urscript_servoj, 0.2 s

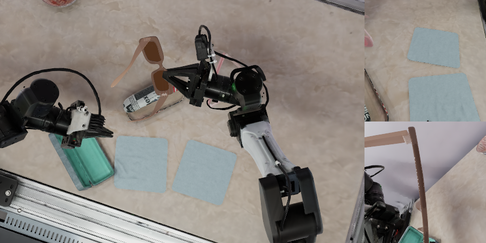R joints 32 128 77 51 -62 47, 381 8 183, -6 100 0, 68 4 -73, 3. L joints -37 77 38 1 40 21, 213 101 154, 9 -88 -48, -98 -15 9, 1. Camera 165 -94 1125, 13 4 -99, 31 -95 0
servoj([0.5542, 2.2383, 1.3509, 0.8882, -1.0845, 0.8166]) # right
rq_move(247) # right
servoj([-0.6503, 1.3482, 0.6713, 0.0174, 0.6998, 0.3590]) # left
rq_move(254) # left

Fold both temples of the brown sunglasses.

rq_move(255) # right
servoj([-0.6473, 1.5289, 0.6324, 0.5563, 0.8234, -0.1678]) # left
rq_move(255) # left
